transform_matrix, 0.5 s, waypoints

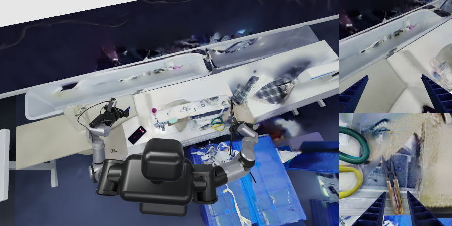R 418 -562 17, 45 3 -89, 44 -88 19, 40. L 446 313 252, 81 -23 -54, -27 -96 1, 103. Camera 38 -43 1338, 33 1 -95, 7 -100 1
right matrix: 0.775 0.444 0.450 0.418 0.483 -0.875 0.032 -0.562 0.408 0.193 -0.892 0.017; gripper: 0.040
left matrix: 0.523 -0.271 0.808 0.446 -0.140 -0.963 -0.232 0.313 0.841 0.008 -0.542 0.252; gripper: 0.103

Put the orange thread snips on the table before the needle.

right matrix: 0.776 0.440 0.452 0.417 0.479 -0.877 0.032 -0.562 0.410 0.192 -0.892 0.015; gripper: 0.000
